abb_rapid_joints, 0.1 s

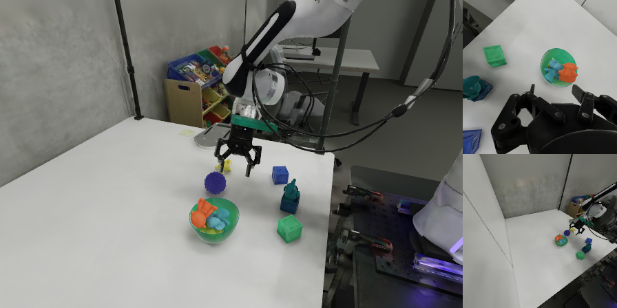R joints -16 34 3 -114 41 130 15, 564 -24 165, -1 55 -84, 86 43 27, 83. Camera 355 572 641, 29 -79 -53, -94 -35 0
MoveAbsJ [-16.1,33.6,3.2,-114.3,40.7,130.2,15.5], vmax, fine, tool0;
g_MoveTo 83.0;

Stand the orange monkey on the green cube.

MoveAbsJ [-14.0,25.9,7.9,-125.4,52.8,147.3,13.2], vmax, fine, tool0;
g_MoveTo 82.9;
